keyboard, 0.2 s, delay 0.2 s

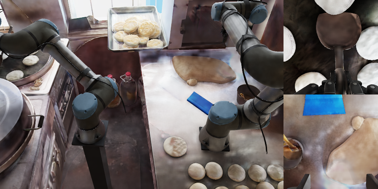R 471 799 1142, -3 100 5, -64 -6 77, 86. L -898 997 1402, 7 98 17, -64 -9 77, 17. Camera 1102, 0 71 70, 100 0 0

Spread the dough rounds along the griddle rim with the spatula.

L> r1 x17
